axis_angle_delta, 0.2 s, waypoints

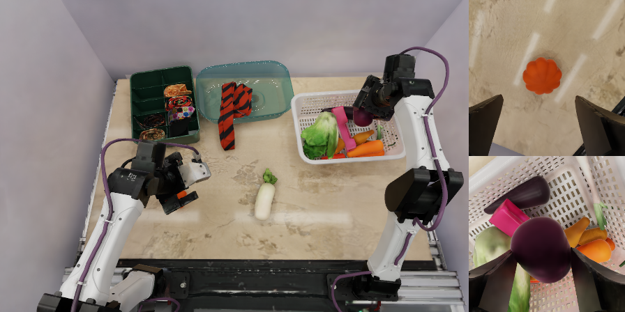R 525 -356 150, 47 -15 -87, -44 -89 -8, 63. L 262 240 157, 27 -32 -91, -90 -42 -12, 85. Camera 46 52 921, 38 2 -92, 1 -100 -2

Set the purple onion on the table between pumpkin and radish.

right position: -0.4 1.8 4.5; rotation: 0.44 -0.88 0.20 6.8; gripper: 2.5
left position: 0.0 0.0 0.0; gripper: 8.6
